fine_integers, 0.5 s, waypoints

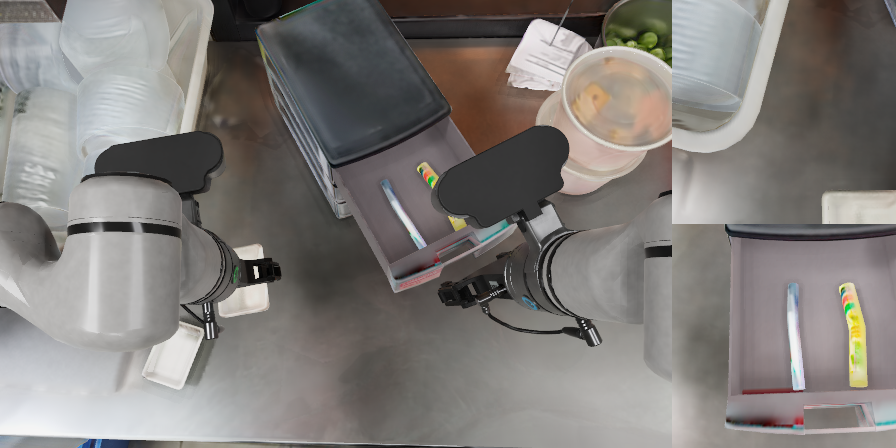R 303 -118 154, 26 13 -96, 48 -88 1, 61. L 303 141 127, 22 4 -98, 20 -98 0, 55. Camera 147 -3 713, 36 6 -93, 3 -100 -5
30338,-11784,15448,-29518,-7486,-4414,6129,30297,14144,12748,-30869,-3089,-3430,5504

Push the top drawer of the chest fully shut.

31479,-11026,14045,-29355,-7370,-4755,6178,30308,14121,12745,-30883,-3089,-3424,4332
